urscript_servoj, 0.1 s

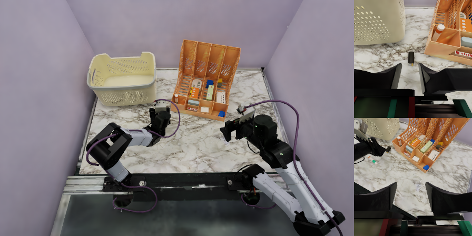R joints 26 32 44 -37 0 0, 206 -198 231, 81 40 -43, 45 -89 1, 85. L joints -40 93 35 31 -39 -18, 360 130 75, 93 3 -36, 3 -100 -1, 52. Camera -173 45 944, 50 -1 -86, -1 -100 0
servoj([0.4596, 0.5651, 0.7676, -0.6373, 0.0035, -0.0054]) # right
rq_move(3) # right
servoj([-0.7056, 1.6268, 0.6023, 0.5482, -0.6823, -0.3172]) # left
rq_move(100) # left

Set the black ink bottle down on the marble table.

servoj([0.4473, 0.5683, 0.7683, -0.6323, -0.0122, -0.0136]) # right
rq_move(0) # right
servoj([-0.6714, 1.7026, 0.6109, 0.6315, -0.6504, -0.2944]) # left
rq_move(99) # left
